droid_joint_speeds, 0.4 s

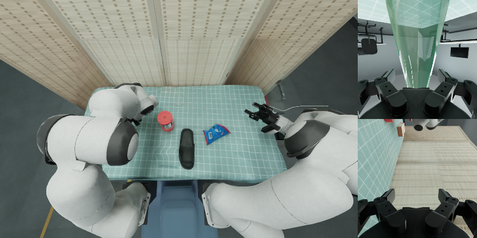R joints -37 33 -14 -116 82 76 75, 509 -455 198, 57 82 0, 0 -1 100, 85. L joints -17 29 10 -121 46 77 -20, 369 400 180, -58 81 -9, -81 -58 1, 85. Camera 150 -21 876, 38 1 -92, 1 -100 -1

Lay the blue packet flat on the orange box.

[0.00, 0.00, 0.00, 0.00, 0.00, 0.01, -0.01, 0.00, -0.15, -0.06, -0.14, 0.35, -0.20, -0.31, 0.11, 0.00]
